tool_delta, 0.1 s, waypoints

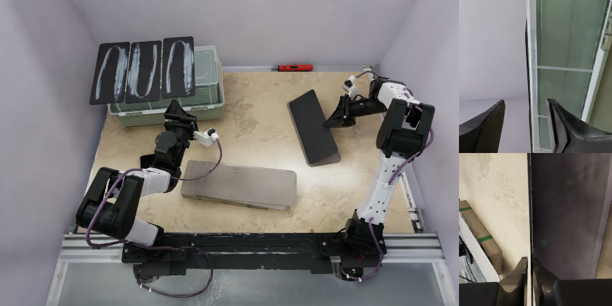R 329 890 601, -79 57 21, 60 79 10, 8. L -189 753 572, 18 1 98, -1 100 -1, 47. Camera 966, -2 88 48, 100 3 0

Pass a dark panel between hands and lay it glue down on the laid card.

R502520493499500500552 L500500501499499501501
